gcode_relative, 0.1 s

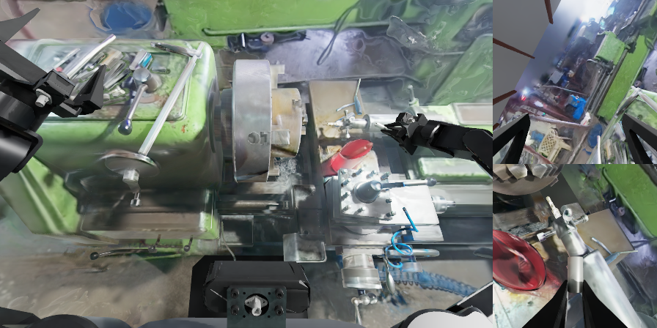R 513 -413 -89, 61 47 -64, 79 -48 39, 14. L 408 269 294, 94 -33 5, -12 -48 -87, 93. Camera 111 7 547, 41 1 -91, 1 -100 0

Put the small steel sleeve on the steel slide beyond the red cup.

T1 G91 G1 X-0.9 Y-3.3 Z-12.6 A1.0 B0.3 C-1.4 S0.0
T2 G91 G1 X3.8 Y-0.9 Z-1.0 A2.2 B-0.4 C-1.4 S87.4
